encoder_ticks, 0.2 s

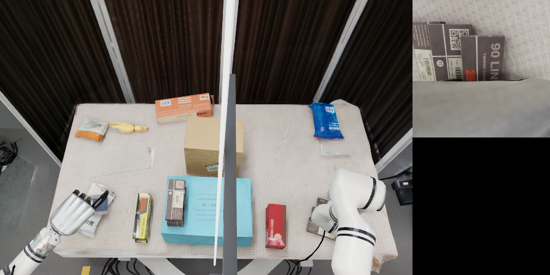R joints 74 -79 -30 -94 17 49 -38, 362 -404 20, -25 8 -97, 92 -28 -26, 46, tips -19 86 125, -34 124 144, -31 76 88, -43 78 70, -59 76 60. L joints 9 -88 -57 -47 -15 -95 170, 300 362 207, 56 -34 -76, 43 -66 61, 88, tips 2 72 139, 15 145 149, 19 75 87, 34 77 76, 49 78 63. Camera -33 17 1200, 49 2 -87, 3 -100 -1
2895,1149,1706,983,2237,2604,1618,46,-19,86,125,-34,124,144,-31,76,88,-43,78,70,-59,76,60,2150,1052,1404,1514,1882,969,3984,88,2,72,139,15,145,149,19,75,87,34,77,76,49,78,63

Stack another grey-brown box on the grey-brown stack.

2895,1149,1706,984,2237,2601,1619,28,-19,86,125,-34,124,144,-31,76,88,-43,78,70,-59,76,60,2150,1052,1404,1514,1882,969,3984,90,2,72,139,15,145,149,19,75,87,34,77,76,49,78,63
